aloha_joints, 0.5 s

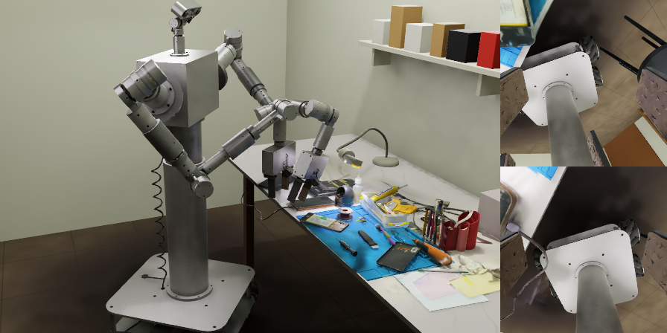R joints 135 -121 -93 -88 0 124 53, 404 -60 102, 0 0 -100, -29 -96 0, 78. L joints 10 126 -82 -37 -42 98 -44, 481 -107 103, -32 -23 -92, -21 -93 30, 78. Torso joints 142. Base. Camera 842 -1793 839, -28 90 -34, 95 30 0
[0.178, 2.194, -1.423, -0.647, -0.727, 1.713, -0.770, 1.00, 2.358, -2.120, -1.627, -1.539, 0.004, 2.163, 0.917, 1.00, 0.142, 0.000, 0.000, 0.000]

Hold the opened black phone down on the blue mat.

[0.179, 2.194, -1.423, -0.648, -0.727, 1.713, -0.770, 0.99, 2.357, -2.120, -1.627, -1.539, 0.004, 2.163, 0.917, 1.00, 0.142, 0.024, -0.002, 0.000]
